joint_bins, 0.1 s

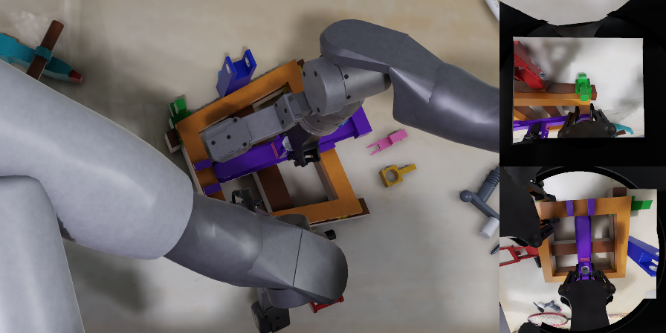R joints 98 9 -118 -81 35 41 57, 407 -3 67, 1 -2 -100, 93 38 0, 26. L joints -105 16 131 -124 1 43 -57, 308 91 45, 31 14 -94, -39 92 1, 26. Camera 178 198 848, 24 -18 -96, 1 -98 18

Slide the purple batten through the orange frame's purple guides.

128 127 128 128 128 128 128 49 128 128 128 128 128 128 128 50
